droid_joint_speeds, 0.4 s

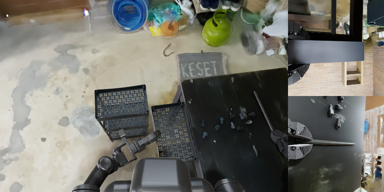R joints 33 -37 -50 -91 -23 24 56, 312 -633 745, 80 18 -58, 19 -98 -5, 13. L joints 8 27 -28 -98 97 31 -18, 339 -40 710, 47 -88 0, 0 0 100, 49. Camera 51 35 1885, 40 0 -92, -3 -100 -1

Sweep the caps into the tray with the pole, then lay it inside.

[0.29, 0.48, -0.11, -0.78, -0.03, 0.30, -0.30, 1.00, 0.00, 0.00, 0.00, 0.00, 0.00, 0.00, 0.00, 0.92]
